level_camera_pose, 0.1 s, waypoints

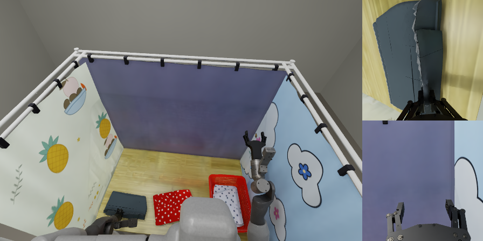R 385 697 569, 8 -31 95, 100 0 -8, 72. L -353 1231 335, 4 87 50, -8 50 -86, 10. Camera 1283, 1 73 68, 100 -2 0
R596674392508469595600500492072 L412808334504587550492550414010

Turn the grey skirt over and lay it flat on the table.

L411810329504589546493546412000
